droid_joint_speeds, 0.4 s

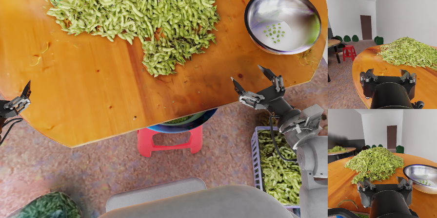R joints -98 65 71 134 38 -34 -25, 417 -328 910, 93 25 -27, 25 -97 -3, 88. L joints 77 -46 -49 -121 -48 35 7, 534 320 899, 92 -27 -30, -28 -96 0, 88. Camera 112 -25 1634, 32 -7 -94, -21 -98 0

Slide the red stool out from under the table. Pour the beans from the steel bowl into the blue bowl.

[-0.10, -0.24, 0.09, -0.08, 0.02, 0.09, -0.06, 0.48, 0.51, 0.01, -0.29, -0.13, -0.03, -0.19, 0.11, 0.00]
